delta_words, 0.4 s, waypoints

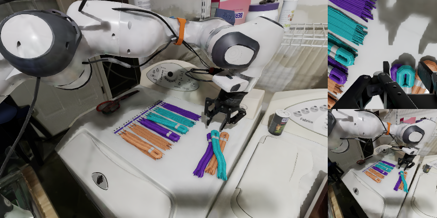R 157 401 458, -28 96 5, 93 29 -24, 48. Camera 446, -5 57 82, 100 8 0

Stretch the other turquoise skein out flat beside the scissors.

R right 2 down 23 near 2 tipaway 1 cw 1 tipright 1 open 1
